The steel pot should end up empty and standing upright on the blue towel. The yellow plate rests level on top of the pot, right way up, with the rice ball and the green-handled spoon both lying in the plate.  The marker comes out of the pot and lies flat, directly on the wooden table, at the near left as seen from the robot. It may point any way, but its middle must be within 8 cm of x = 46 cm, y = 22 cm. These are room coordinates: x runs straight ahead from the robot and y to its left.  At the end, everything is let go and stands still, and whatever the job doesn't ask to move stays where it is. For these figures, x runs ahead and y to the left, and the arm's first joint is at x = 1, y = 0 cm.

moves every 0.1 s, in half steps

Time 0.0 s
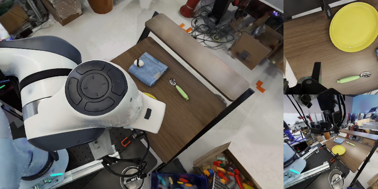C565 R493630294507597522454484587086e380531241

R501512488498502500460
R500524476494504502460
R502544454490506501460
R505560436486510501464
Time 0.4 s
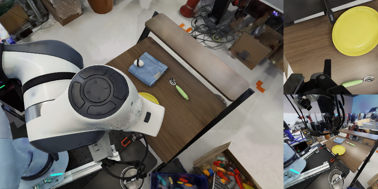C565 R492633291506598520455485588059e380531242

R508570424484512501474
R508552442488510501483
R508552442488510501493
R511556439486510501500
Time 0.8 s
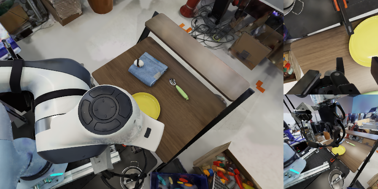C565 R492642283505599514459489591037e383529246

R510564429484510501500
R509554440486510501500
R507556438486510501500
R509560436484512501500
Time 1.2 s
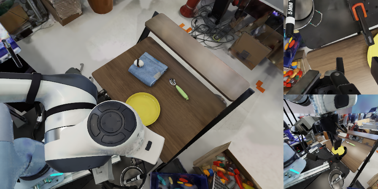C565 R492650274504600507463495593037e388526250

R508568428484512501500
R507556440486510501500
R507558438486510501500
R509560435486512501500
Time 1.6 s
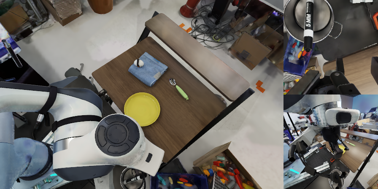C565 R493659266503600500467501594037e396524254

R507562430484512501500
R506550444488510501500
R506546450488508501500
R507540456490508499500
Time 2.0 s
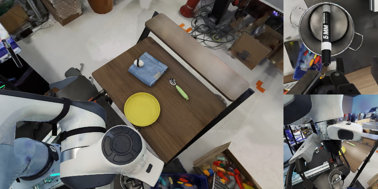C565 R492666258501600495471505595037e405523257

R509536459490508499500
R509528467492506499500
R510522471492506499500
R512518473492504499500
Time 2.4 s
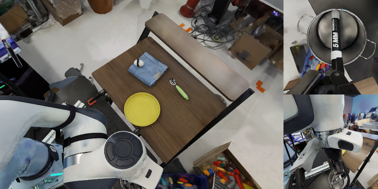C565 R492671254500600492473508596037e411523258

R514514475492504497500
R514512477494504498500
R514512479494504498500
R514512479494504498500
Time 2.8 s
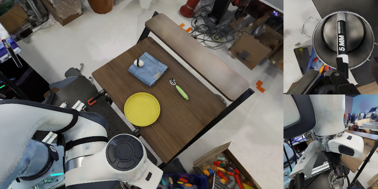C565 R492673252500599490474510596037e414523258

R514508481494504498500
R513506483
R513506485
R513502489
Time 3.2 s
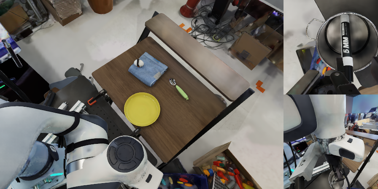C565 R492674250500599489475511596037e416523259

R513500491
R513500493
R513498493
R513498493
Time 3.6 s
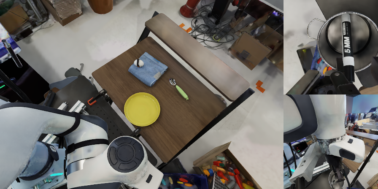C565 R492674250500599488475511596037e416523259

R511498493
R508500497
R504500498
hold
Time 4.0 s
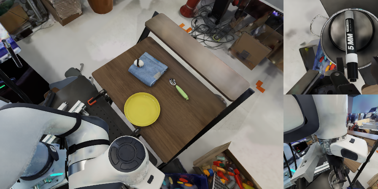C565 R494674249501599488476512596037e417523259

hold
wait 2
R500518498
R500536498
R498562494500502502500
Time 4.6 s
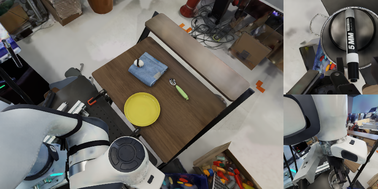C565 R494676249501599488476512596037e421524259

R497582492
R497580492
R501572490
R505554488
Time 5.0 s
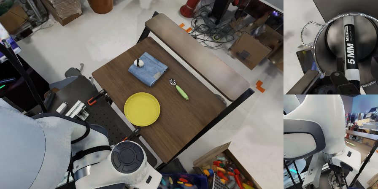C565 R493687249500599488476512596037e433527261

R507540488
R505526486
R505516488
R503508488
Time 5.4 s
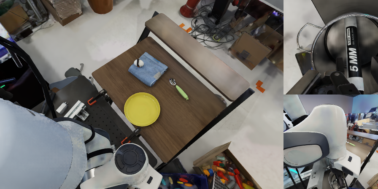C565 R493691249500599488476512596037e440529261

R503502490
R503498492
R501498492
R501498492498502498462
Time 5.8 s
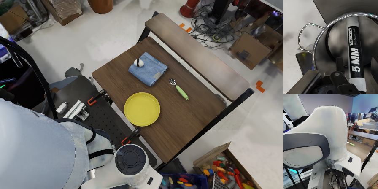C565 R494692248500599488476512596036e441530261

R500498494500502498462
R500498500500502500465
R500500504500500500475
R500500504500500500483
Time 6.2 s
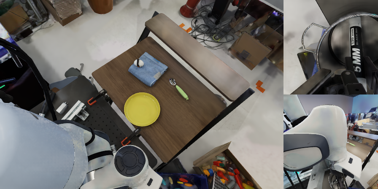C565 R494691247500599487477512596016e441530261

R498500502500500500483
R498500502500500500483
hold
hold
